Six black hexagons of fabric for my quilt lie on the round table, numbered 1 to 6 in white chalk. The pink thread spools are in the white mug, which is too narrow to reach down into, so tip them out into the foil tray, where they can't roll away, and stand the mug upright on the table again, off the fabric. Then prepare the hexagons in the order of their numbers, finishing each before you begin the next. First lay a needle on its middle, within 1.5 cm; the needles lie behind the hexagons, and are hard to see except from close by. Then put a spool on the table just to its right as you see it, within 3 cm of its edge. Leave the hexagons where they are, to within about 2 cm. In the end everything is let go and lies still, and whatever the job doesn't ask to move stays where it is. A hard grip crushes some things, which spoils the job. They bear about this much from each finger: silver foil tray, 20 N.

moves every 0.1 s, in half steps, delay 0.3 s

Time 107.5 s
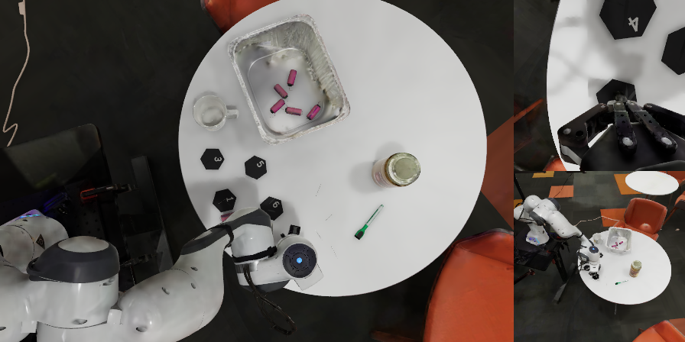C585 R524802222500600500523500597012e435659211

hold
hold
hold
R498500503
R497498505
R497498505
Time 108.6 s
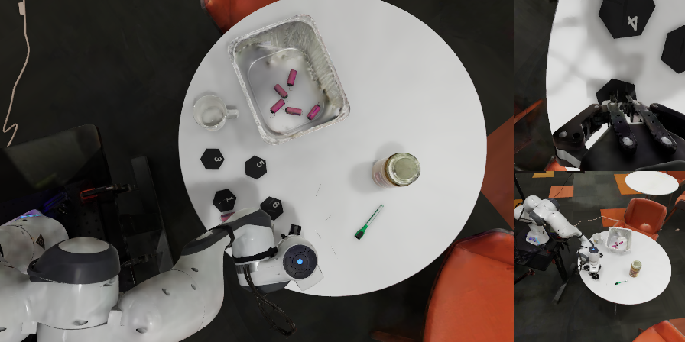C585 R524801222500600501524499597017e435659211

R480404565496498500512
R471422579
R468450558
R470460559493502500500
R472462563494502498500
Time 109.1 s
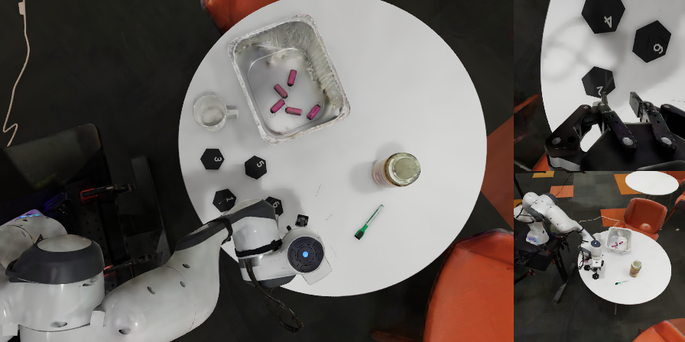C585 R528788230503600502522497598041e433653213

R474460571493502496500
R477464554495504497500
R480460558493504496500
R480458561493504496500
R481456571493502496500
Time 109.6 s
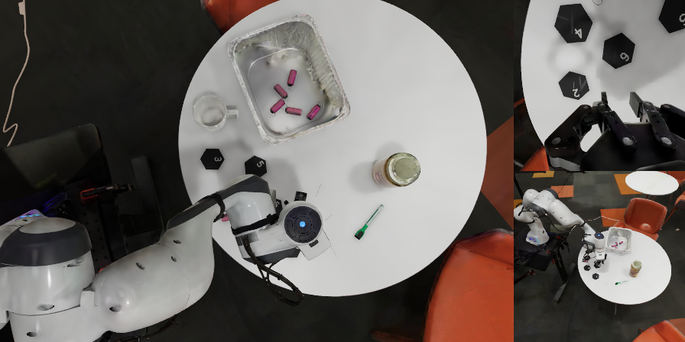C585 R526782246504600502520497598041e431648219

R480462554493502496500
R481462556492502495500
R480460558492502495500
R481456566492502495500
R483462549490502496500
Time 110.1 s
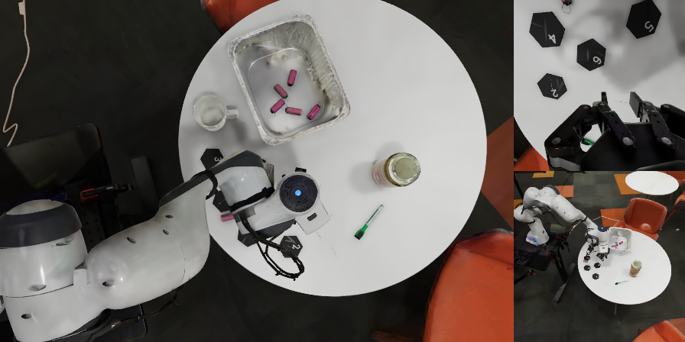C585 R526778258507600502520497598041e430646225

R484460551490502496500
R486460555492502495500
R491456566490502494500
R492464550492504495500
R493462552492504495500
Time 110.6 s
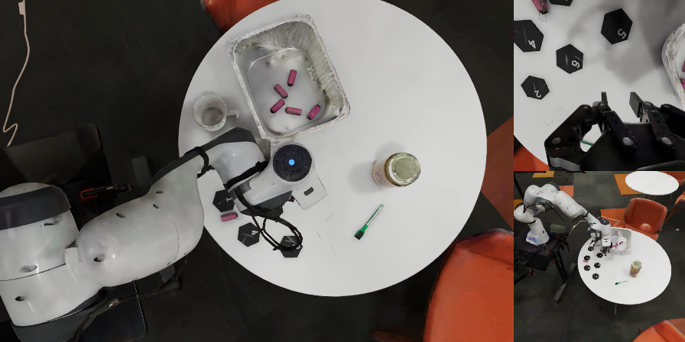C585 R525772273509600502519496598041e428644231

R495460556490502494500
R496458566490502494500
R497464550489502495500
R496464554492502495500
R498464558490504494500
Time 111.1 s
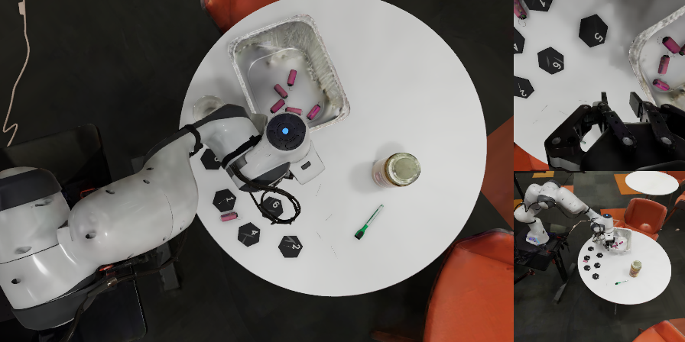C585 R525767287512599502518496598041e427643237

R499464568491504492500
R500472552492504495500
R501490555492502495500
R505508560491502492500
R508524569491502492500
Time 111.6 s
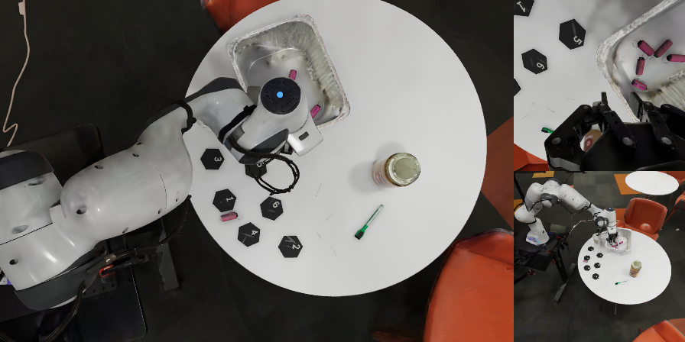C585 R524763299514599501518497598041e426643242

R509550568491504492500
R512570560493504493500
R515580547493504493500
R517564530493502493500
R521558523494502491500
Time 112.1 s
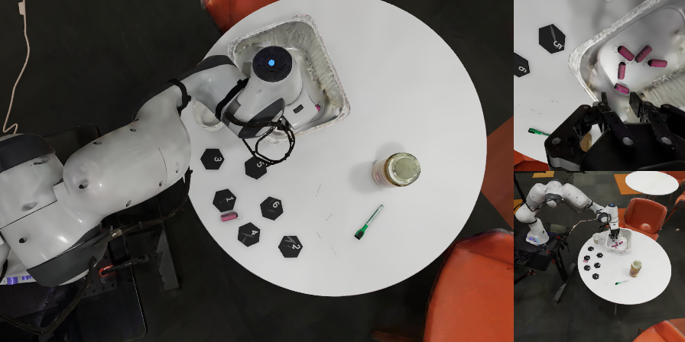C585 R523765312516599500517497598041e427647249

R521550518496502491500
R521544518496502491500
R518540516496502491500
R518534516496502491500
R516526515498502489500
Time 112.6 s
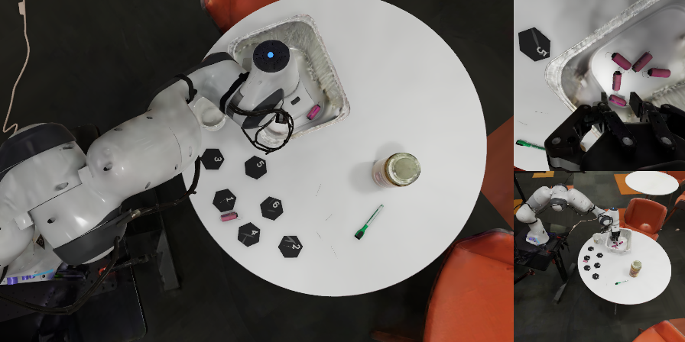C585 R523777318515599498517499599041e430656254

R516520512498502489500
R515518510496502491500
R513516509496502491500
R513518509496502491500
R513518509496502491500
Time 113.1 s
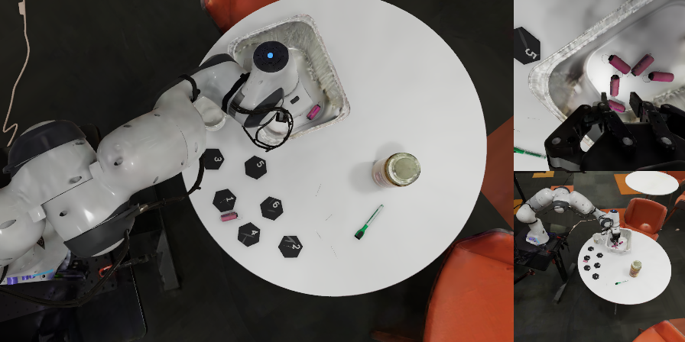C585 R523783320516599498517499598041e431661257

R513512509498502492500
R515508507498502492500
R513502506498502492500
R511500505498502492500
R511500505496502491500
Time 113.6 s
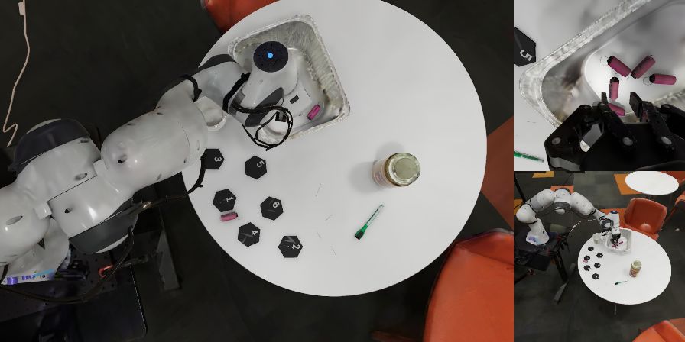C585 R523786321516599497518500598041e432663258

R510500504496502491500
R507500504497500493500
R505502503
hold
R504500498
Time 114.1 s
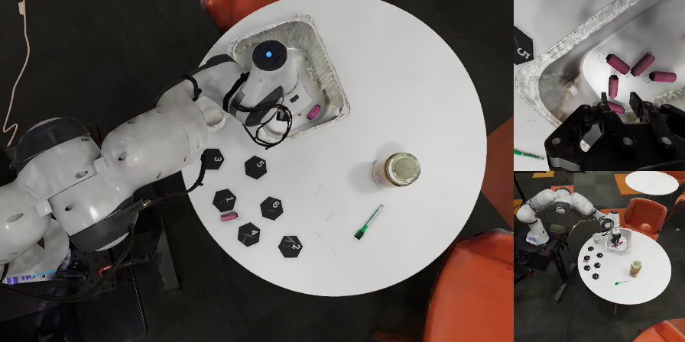C585 R524786321519598497518500598041e432664258

R502500497
hold
hold
hold
R503516499
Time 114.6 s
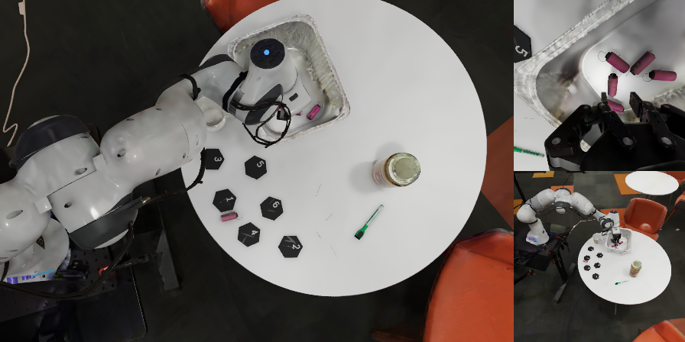C585 R525786321520598496518500598041e431665259

R508534498500498500500
R514550497
R515558498501496498500
R516552501
R515544502
R515534502
R512526503
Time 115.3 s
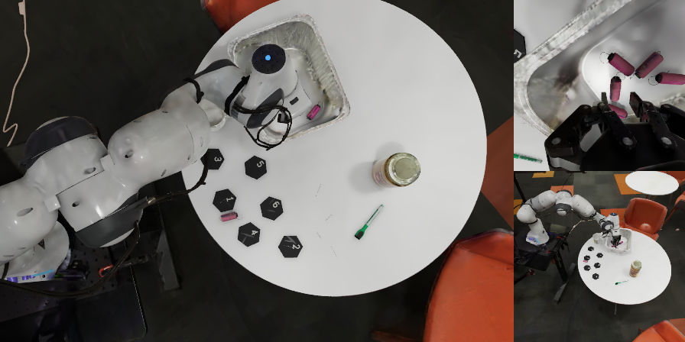C585 R526792320520598496518500598041e433669259

R511520502
R510518504
R510518504
R508518503
R508518503
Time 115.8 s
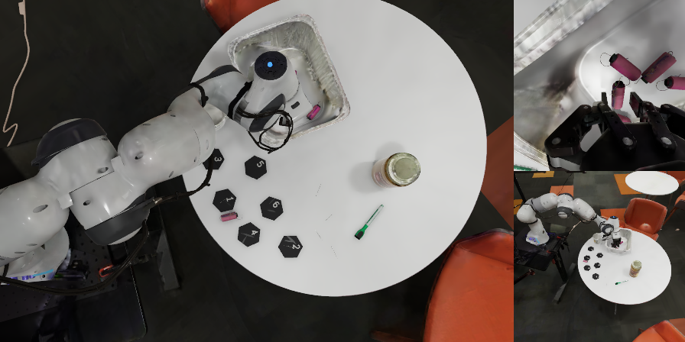C585 R527799320520598497518500598041e434675260

R506514502
R506508502
R506504502
R504500500499494502500
R503500502499494502500
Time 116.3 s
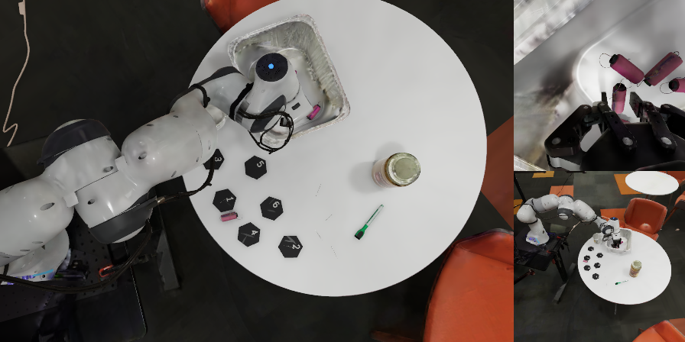C585 R528801320520598497518500598041e434678260

R502500501499494502500
hold
hold
R497500501499498502460
R496500500501500503460
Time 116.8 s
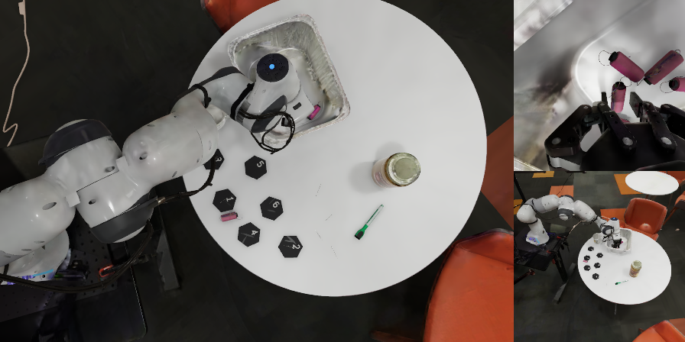C585 R529802321521598497517500599041e434678260

R496500500501500503463
R497498498501502503472
R497498498499502502481
R497498498499502502481
R498498499499500502481
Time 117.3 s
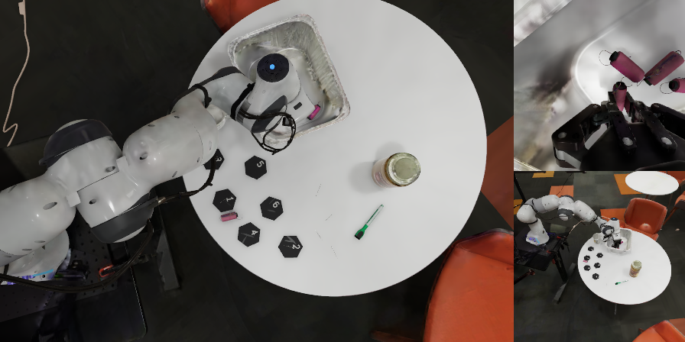C585 R529802321521598497515500599019e434679261

hold
hold
hold
hold
hold
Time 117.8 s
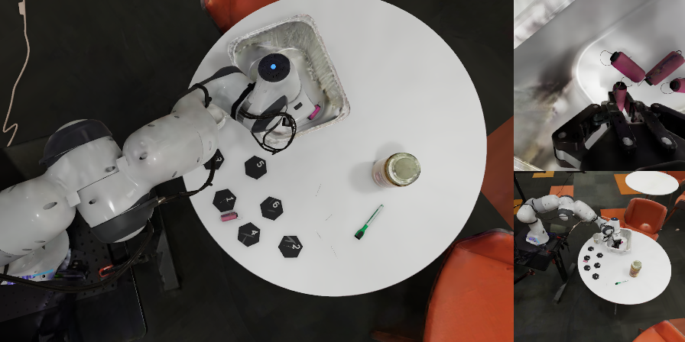C585 R529802320520598497516500599019e434678261

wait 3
R494482501
R490462501
R486424496
R480388487
R474358467
R469342445
R468344416498498503490
R466352393498496503490
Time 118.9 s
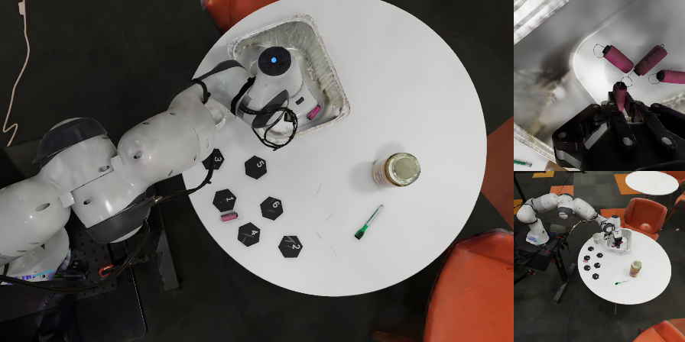C585 R530793323521598497516499599019e433673260

R465392380498494503490
R464426378498494503490
R462454381500494504490
R465474414
R471486420
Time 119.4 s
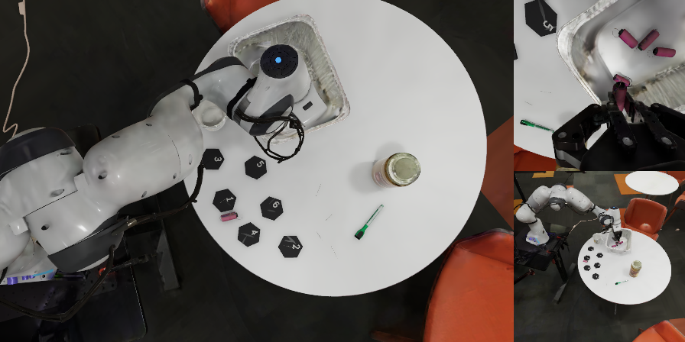C585 R531767310521598497514500599019e429653251

R476492418504496498490
R480494409504494498490
R482494424505496496490
R482494420505496496490
R482498417505496496490
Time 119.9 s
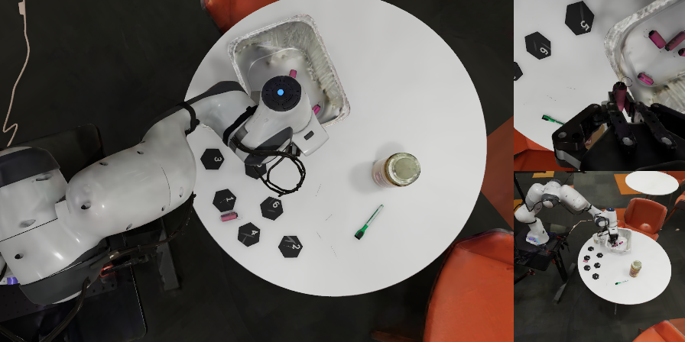C585 R529764293519598496512502599019e427644242

R482500410504494498490
R482498427504496498490
R484502425503496495490
R485506424503494495490
R484510414503494495490
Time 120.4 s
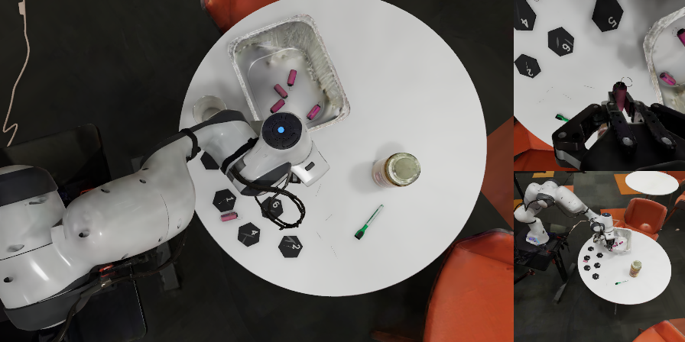C585 R529766278518598497510502600019e426642235

R485506427503496495490
R487510423503496495490
R488512421503496495490
R488516414503494495490
R488512430503496495490
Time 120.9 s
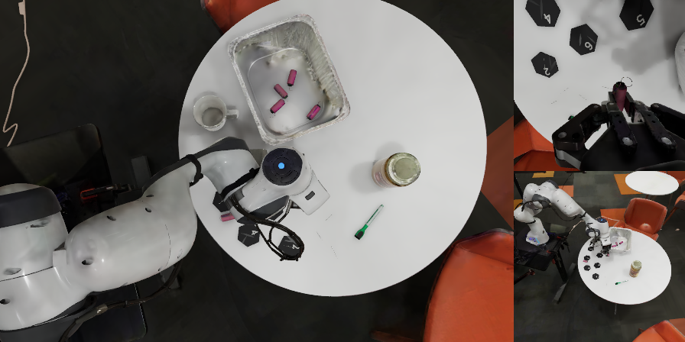C585 R529769263518598498507501600019e426641229

R490516427503496495490
R492522426503496495490
R493526417503494495490
R494524435503496495490
R496528431503496495490
